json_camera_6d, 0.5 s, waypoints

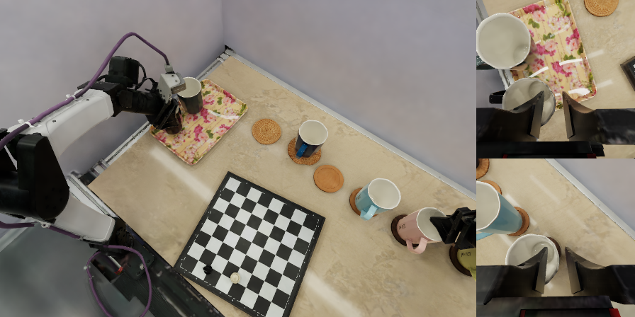R 515 150 647, -9 -48 88, 99 -12 3, 33. L -194 -124 777, 61 -2 79, 52 76 -39, 34. Camera 762, -1 -42 -91
{"right": {"position": [0.515, 0.150, 0.647], "rotation": [-0.087, -0.872, -0.482, 0.993, -0.117, 0.033], "gripper": 0.033}, "left": {"position": [-0.194, -0.124, 0.777], "rotation": [0.595, -0.648, -0.476, 0.521, 0.762, -0.385], "gripper": 0.034}}

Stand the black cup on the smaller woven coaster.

{"right": {"position": [0.512, 0.145, 0.630], "rotation": [-0.079, -0.882, -0.464, 0.993, -0.112, 0.044], "gripper": 0.034}, "left": {"position": [-0.194, -0.126, 0.784], "rotation": [0.592, -0.644, -0.485, 0.520, 0.765, -0.381], "gripper": 0.000}}
